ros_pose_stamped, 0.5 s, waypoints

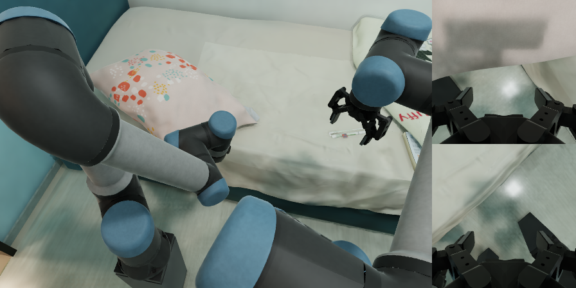R 323 -250 312, -2 -1 -100, -68 -74 2, 85. L 324 122 33, 13 17 -98, 78 -63 0, 85. Camera -194 1 864, 59 11 -80, 19 -98 0
right_pose: {position: {x: 0.3234, y: -0.2503, z: 0.3122}, orientation: {x: 0.932, y: -0.363, z: -0.007, w: 0.009}}
right_gripper: {position: 0.0850}
left_pose: {position: {x: 0.3242, y: 0.1218, z: 0.0333}, orientation: {x: -0.897, y: -0.428, z: -0.098, w: 0.049}}
left_gripper: {position: 0.0849}

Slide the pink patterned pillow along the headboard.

right_pose: {position: {x: 0.3234, y: -0.2502, z: 0.3121}, orientation: {x: 0.932, y: -0.363, z: -0.007, w: 0.009}}
left_pose: {position: {x: 0.3264, y: 0.1283, z: 0.0296}, orientation: {x: -0.893, y: -0.438, z: -0.093, w: 0.048}}
